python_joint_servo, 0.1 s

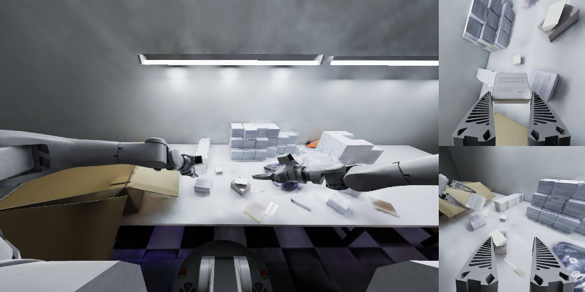R joints 46 -74 -162 -107 77 14 5, 440 -214 151, 64 54 -54, 64 -76 0, 108. L joints -11 62 103 -128 -39 57 10, 485 173 152, 71 -12 -69, -70 -21 -68, 107. Base. Camera -118 25 654, 86 0 -50, 0 -100 0
right.servo_j([0.806, -1.289, -2.831, -1.875, 1.351, 0.245, 0.093])
right.gripper.move(0.108)
left.servo_j([-0.194, 1.090, 1.801, -2.225, -0.681, 0.996, 0.177])
left.gripper.move(0.107)
base.move(0.000, 0.000, 0.000)

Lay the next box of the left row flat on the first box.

left.servo_j([-0.104, 1.096, 1.681, -2.235, -0.886, 1.011, 0.338])
left.gripper.move(0.100)
